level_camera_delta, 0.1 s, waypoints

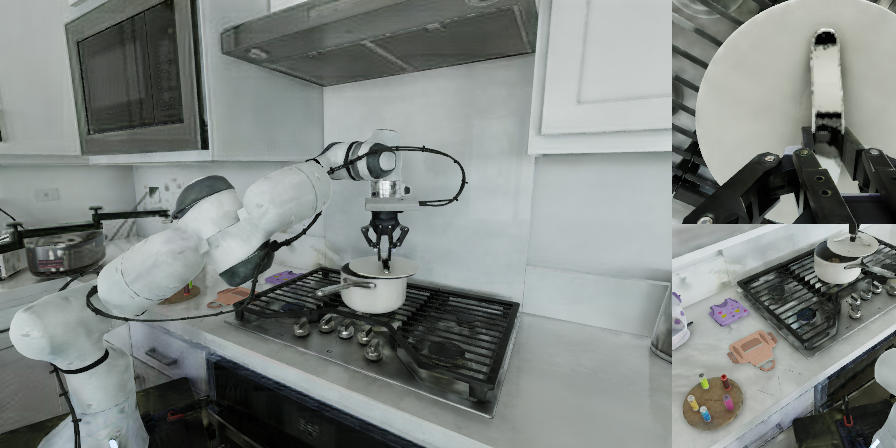R 135 255 944, 1 100 1, -100 1 5, 22. Camera 465, 0 17 99, 100 1 0

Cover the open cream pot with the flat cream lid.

R481492533499501501478
